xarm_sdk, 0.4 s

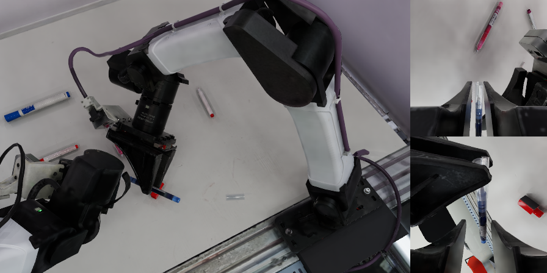R 183 -28 83, -49 63 -60, 35 -49 -80, 33. L 234 30 81, 75 -15 -64, 46 -58 68, 14. Camera -110 6 718, 45 -23 -86, -46 -89 0
right.set_servo_cartesian([182.9, -28.3, 82.8, -127.0, 1.0, 37.3])
right.set_gripper_position(330)
left.set_servo_cartesian([234.4, 29.8, 81.3, 133.4, -21.5, 59.6])
left.set_gripper_position(142)

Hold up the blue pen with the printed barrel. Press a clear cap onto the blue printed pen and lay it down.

right.set_servo_cartesian([182.6, -81.8, 102.0, -140.2, -4.3, 39.4])
right.set_gripper_position(377)
left.set_servo_cartesian([241.7, 51.0, 79.9, 138.6, -21.9, 62.2])
left.set_gripper_position(0)
